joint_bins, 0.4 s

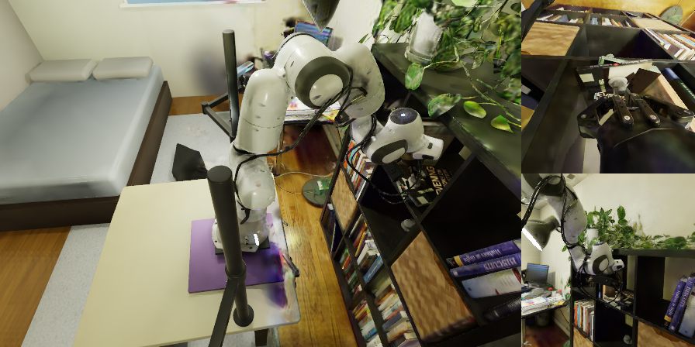R joints 7 10 -2 -136 -2 180 4, 633 61 457, 53 6 -84, -5 100 3, 20. Camera -35 -528 1156, 8 69 -72, 99 -12 0

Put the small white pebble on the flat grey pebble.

130 134 125 132 126 130 129 0
